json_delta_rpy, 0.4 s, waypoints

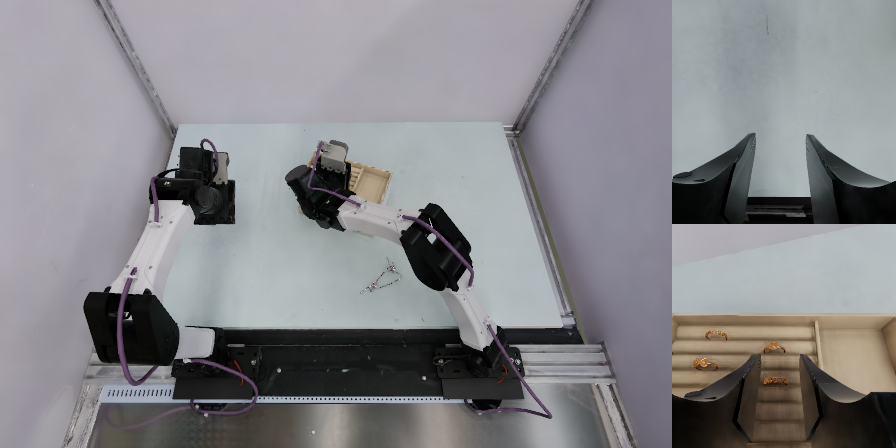R 451 7 154, 91 -37 -20, -37 -93 4, 31. L 301 295 171, 50 0 -86, -1 -100 0, 40. Camera -181 14 952, 51 1 -86, 0 -100 -1

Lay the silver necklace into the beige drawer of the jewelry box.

{"right": {"position": {"x": -0.9, "y": -0.6, "z": 14.3}, "rotation": {"roll": 1.3, "pitch": -3.4, "yaw": -2.1}, "grip": 0.37}}
